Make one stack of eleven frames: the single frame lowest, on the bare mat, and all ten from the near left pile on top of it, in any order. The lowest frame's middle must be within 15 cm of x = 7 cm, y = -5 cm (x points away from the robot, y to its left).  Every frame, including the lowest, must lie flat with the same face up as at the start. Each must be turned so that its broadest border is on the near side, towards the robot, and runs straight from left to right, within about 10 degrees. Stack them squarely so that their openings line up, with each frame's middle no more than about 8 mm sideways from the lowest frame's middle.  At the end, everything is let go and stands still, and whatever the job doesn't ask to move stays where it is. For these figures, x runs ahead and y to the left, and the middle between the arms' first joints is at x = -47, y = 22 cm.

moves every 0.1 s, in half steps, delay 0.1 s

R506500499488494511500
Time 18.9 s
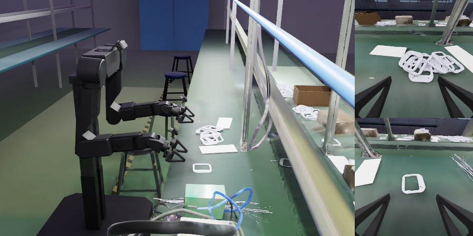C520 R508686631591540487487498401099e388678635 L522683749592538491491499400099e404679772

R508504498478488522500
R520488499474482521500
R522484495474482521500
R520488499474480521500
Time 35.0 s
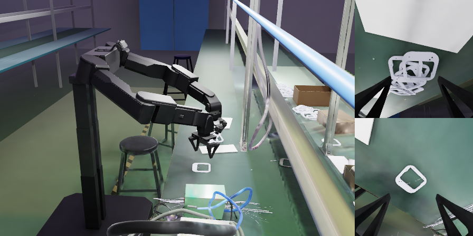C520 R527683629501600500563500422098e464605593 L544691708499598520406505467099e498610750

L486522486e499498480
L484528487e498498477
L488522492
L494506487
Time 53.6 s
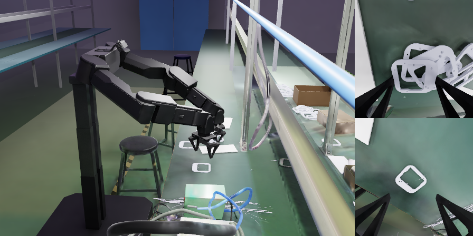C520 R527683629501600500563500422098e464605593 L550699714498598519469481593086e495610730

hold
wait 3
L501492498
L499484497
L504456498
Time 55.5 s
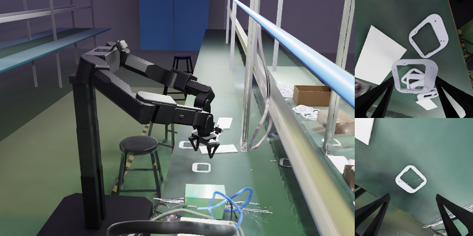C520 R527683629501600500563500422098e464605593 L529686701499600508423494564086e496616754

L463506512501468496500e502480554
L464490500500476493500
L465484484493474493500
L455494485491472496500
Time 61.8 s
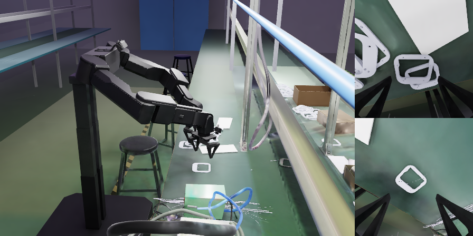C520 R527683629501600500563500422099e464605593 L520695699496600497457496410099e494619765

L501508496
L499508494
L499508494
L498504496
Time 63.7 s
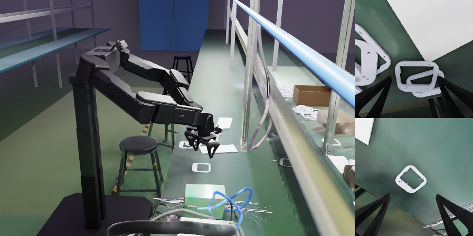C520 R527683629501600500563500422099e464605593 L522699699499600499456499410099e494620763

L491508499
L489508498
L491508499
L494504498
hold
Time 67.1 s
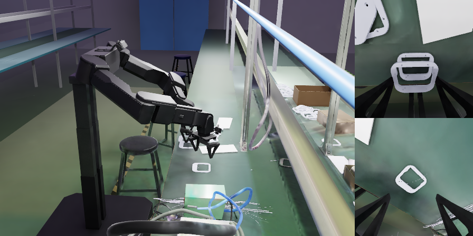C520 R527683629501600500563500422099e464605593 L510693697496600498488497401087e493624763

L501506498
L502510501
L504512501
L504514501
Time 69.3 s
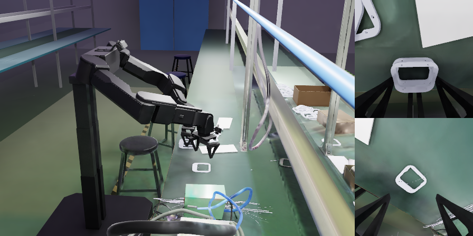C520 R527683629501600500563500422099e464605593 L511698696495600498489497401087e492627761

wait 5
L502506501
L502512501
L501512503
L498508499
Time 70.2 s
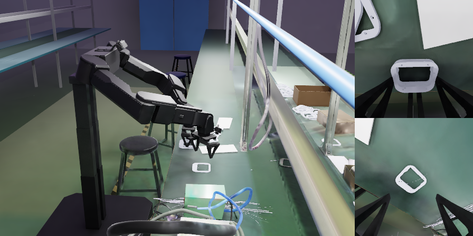C520 R527683629501600500563500422099e464605593 L511699696495600498489497401087e491627761

hold
hold
hold
L499498497
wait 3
L499498497500500500514
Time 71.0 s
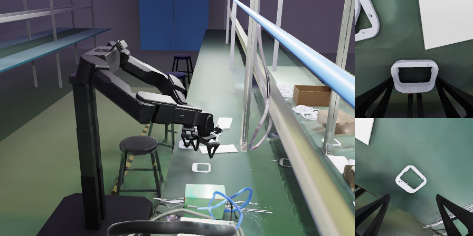C520 R527683629501600500563500422099e464605593 L511700696495600498489498401087e491628761

L499498497500500500514
L501498498500500500509
hold
hold
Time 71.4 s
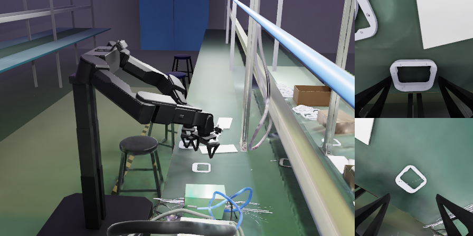C520 R527683629501600500563500422099e464605593 L511700696495600498489497401099e491628760

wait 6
L502496501
L502492501
L502484501
L503476499
L508458498
L505442496
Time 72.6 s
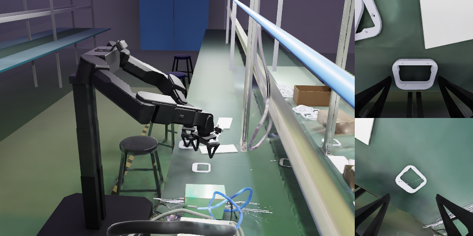C520 R527683629501600500563500422099e464605593 L511698696494600499491498400099e492626760

L522442517503520495500
L540450538508534496500
L558466565515532495500
L563480568517530497500
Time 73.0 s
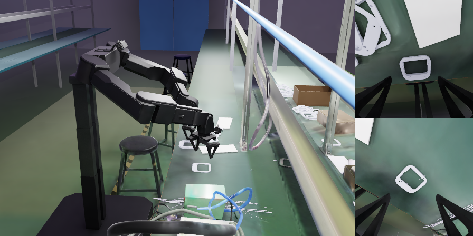C520 R527683629501600500563500422099e464605593 L516688698495600501474500403099e495617762

L544494550512516496500
L547498552511514498500
L551500557512528500500e509450508
L549496554512514496500e508450503
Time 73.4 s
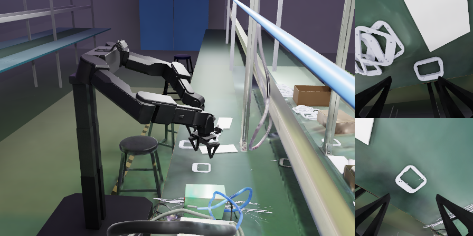C520 R527683629501600500563500422099e464605593 L523687705495600507454504411099e497609765

L557492562515514495500
L554502557513526502500
L544506553512512500500
L546506550511508498500
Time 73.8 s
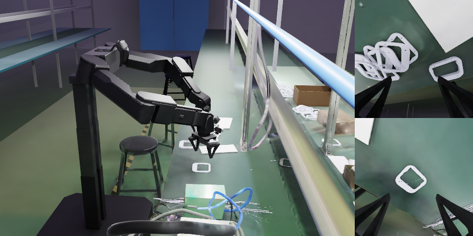C520 R527683629501600500563500422099e464605593 L531687712496599515440510420099e498602764

L539508543510516499500e505478489
L537510541510514499500e504480483
L534502532510512499500
L522508514507506497500
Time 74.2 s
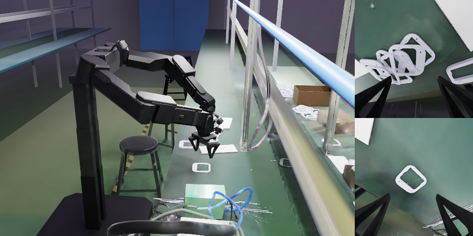C520 R527683629501600500563500422099e464605593 L537689720497598520432513428099e499600763

L509514508
L499516504
L498518506
L495516504
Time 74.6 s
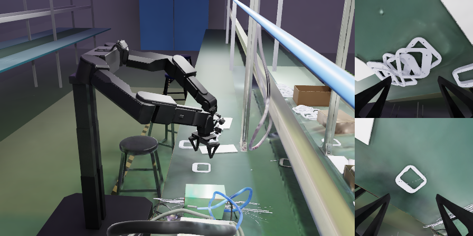C520 R527683629501600500563500422099e464605593 L541690721499598521432515429099e499600762

L491522506
L489526505
L491528506
L491522503
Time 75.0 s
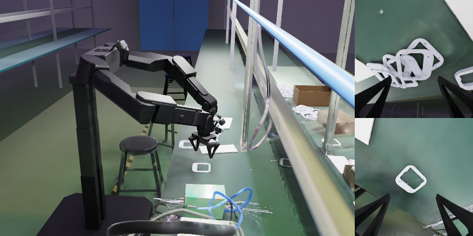C520 R527683629501600500563500422099e464605593 L541692722500598521432515429099e499601761

L491514503
L492510502
L492510502
L492510502
L492512502
L493510500
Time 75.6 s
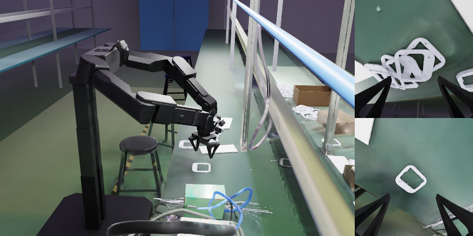C520 R527683629501600500563500422099e464605593 L541693722499598522431515429099e499602761

L493508500
hold
hold
hold
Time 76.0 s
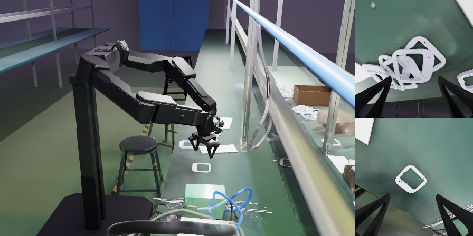C520 R527683629501600500563500422099e464605593 L540694722499597522431515429099e499602761

L502506501
L505510503498498499500
L507516504
L507512504
L507510504
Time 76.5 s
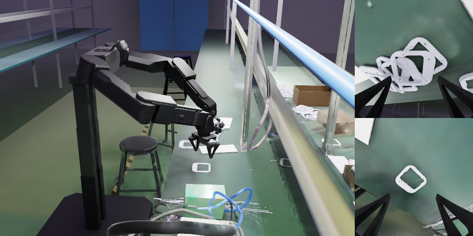C520 R527683629501600500563500422099e464605593 L540696722499598522431515429099e499604761

L505510503
L504508505
L502506504
L503502502
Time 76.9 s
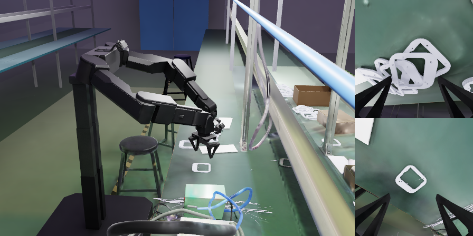C520 R527683629501600500563500422099e464605593 L540698723499598521431515429099e498605760

hold
hold
L502500504
hold
hold
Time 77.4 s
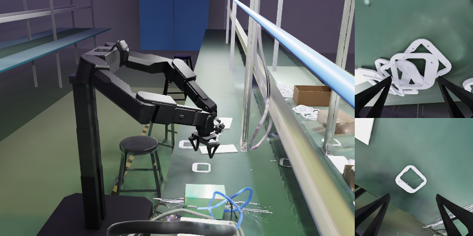C520 R527683629501600500563500422099e464605593 L541698723499598522432515429099e498605760

hold
L502500501500500500480
L502500501500500500480
L502500501500500500490
L500500500500500500494
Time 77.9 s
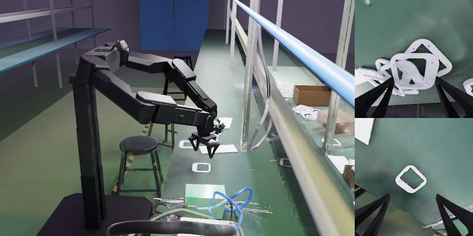C520 R527683629501600500563500422099e464605593 L541698723499598522432515429086e498605760

L500500500500500500494
L500500500500500500494
L500500500500500500504
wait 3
L499492497
L501482496
L501462496
L501444496
L492436483492516502500
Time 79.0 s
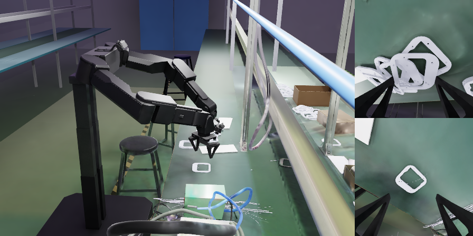C520 R527683629501600500563500422099e464605593 L539697723498597523432515429086e498604760

L484440477488528504500
L468458472489534505500
L459468464489536505500
L460472462488538504500
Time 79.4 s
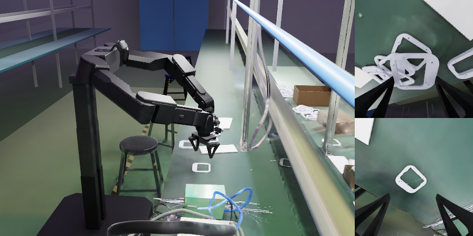C520 R527683629501600500563500422099e464605593 L534690718498598518419509442086e499599764

L464472464489536502500
L465476470491534503500
L463480469491536503500
L464484471490536501500
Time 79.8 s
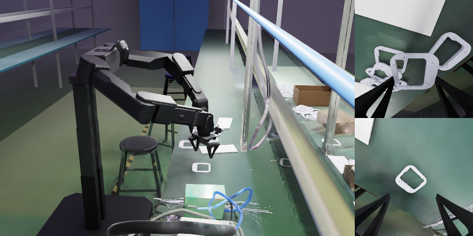C520 R527683629501600500563500422099e464605593 L526688710498599511406502466086e499597764

L460486469490536501500
L459488468492536502500
L460490466493538500500
L476488475494524498500
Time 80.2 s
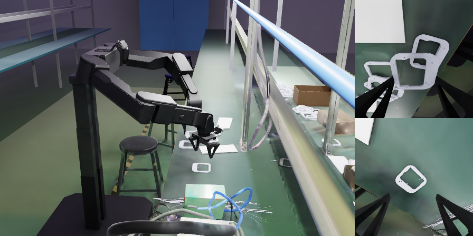C520 R527683629501600500563500422099e464605593 L518689705498600505401499490086e499597764

L477492473494520498500e499506497
L480498475494524498500e499510497
L472500470491522503500
L477500477493514503500
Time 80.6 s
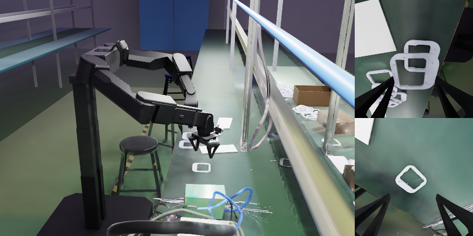C520 R527683629501600500563500422099e464605593 L515690702500600503400500506086e499598763

L485504483496506502500
L492508487
L492512490
L496512492
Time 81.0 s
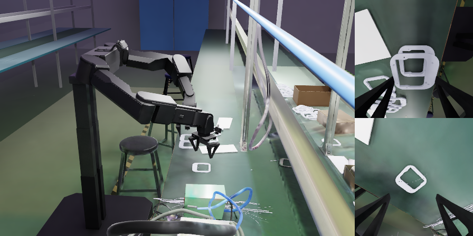C520 R527683629501600500563500422099e464605593 L512692700499600501401499511086e499599762

L503504495
L502504494
L500508493
L498512496
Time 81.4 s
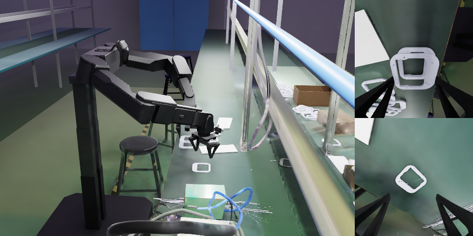C520 R527683629501600500563500422099e464605593 L512693700499600501401499511086e499601762

L498508499e498514503
L501500498e499510504
L499496494
L504490493
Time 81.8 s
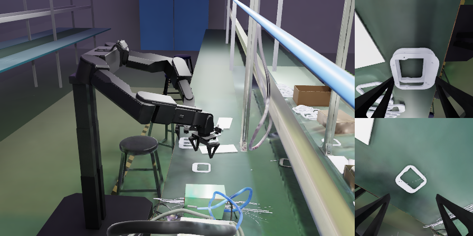C520 R527683629501600500563500422099e464605593 L511696700498600502401498512086e499603761

L506490494
L506490494
L505492496
L503494499
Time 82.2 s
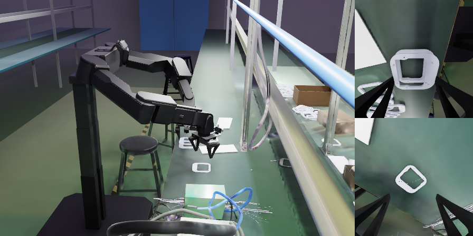C520 R527683629501600500563500422099e464605593 L511695699499600501401498511086e499603761

L503496499
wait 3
L499506502
L497512501502498501500
L496514502
L496514502
L493512500
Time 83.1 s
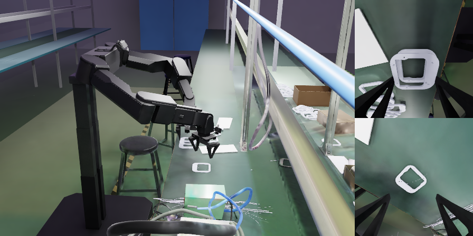C520 R527683629501600500563500422099e464605593 L512696699499600501401499510086e499603761

L493510500
L494510501
L494510501
L494510501
L493508500
L497504498
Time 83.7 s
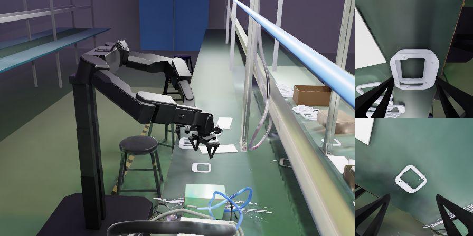C520 R527683629501600500563500422099e464605593 L512696699498600501401498510086e498604761

hold
hold
hold
hold
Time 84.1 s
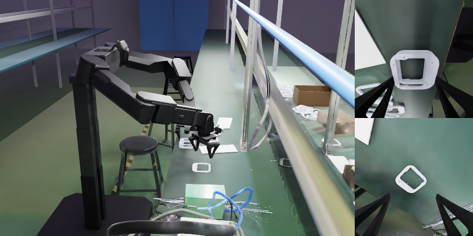C520 R527683629501600500563500422099e464605593 L511697699498600501401498510086e498604761

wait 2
L498506499
L498512499
L497514498
L500510500
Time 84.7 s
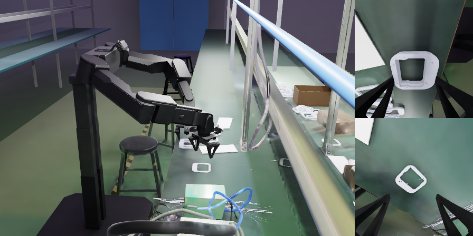C520 R527683629501600500563500422099e464605593 L511698699498600501401498510086e498605761

L501504503
L501502503
hold
L499502504
L499502504
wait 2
